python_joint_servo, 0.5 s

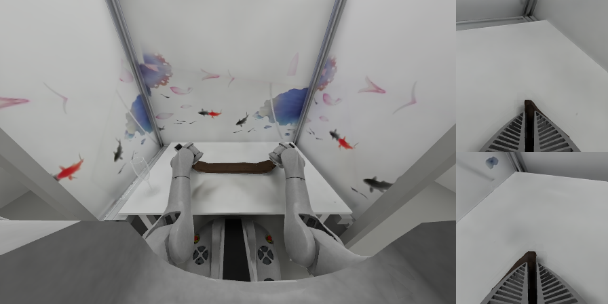R joints -68 14 11 -97 36 -42 -54, 436 -310 44, 66 -32 -68, -67 -65 -35, 8. L joints 67 -15 -9 -94 -35 38 55, 443 300 41, 65 34 -68, 69 -63 35, 9. Base. Camera -237 23 576, 83 0 -55, 0 -100 -1
right.servo_j([-1.193, 0.237, 0.188, -1.694, 0.633, -0.730, -0.937])
right.gripper.move(0.008)
left.servo_j([1.173, -0.254, -0.162, -1.635, -0.613, 0.657, 0.955])
left.gripper.move(0.009)
base.move(0.000, 0.000, 0.000)

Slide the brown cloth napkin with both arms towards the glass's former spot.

right.servo_j([-1.041, 0.213, 0.195, -1.442, 0.599, -0.632, -0.887])
right.gripper.move(0.000)
left.servo_j([1.012, -0.216, -0.188, -1.376, -0.591, 0.570, 0.895])
left.gripper.move(0.000)
